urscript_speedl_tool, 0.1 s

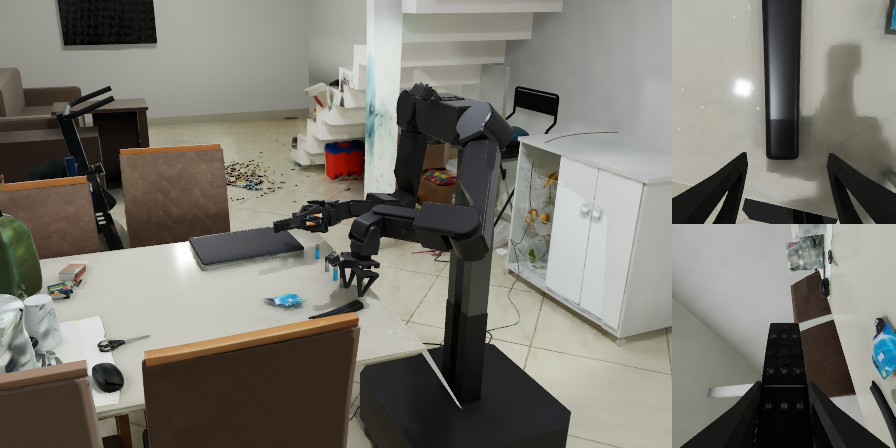R -108 640 1774, -61 -8 -79, 11 98 -18, 35. L 50 754 1548, -18 98 -12, -57 -1 82, 62. Camera 813, 0 34 94, 100 0 0

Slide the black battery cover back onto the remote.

speedl(in_tool([0.000, 0.000, 0.000, 0.00, 0.00, 0.00]), a=5) # right
rq_move(255) # right
speedl(in_tool([0.005, 0.005, 0.007, 0.02, 0.02, 0.00]), a=5) # left
rq_move(96) # left
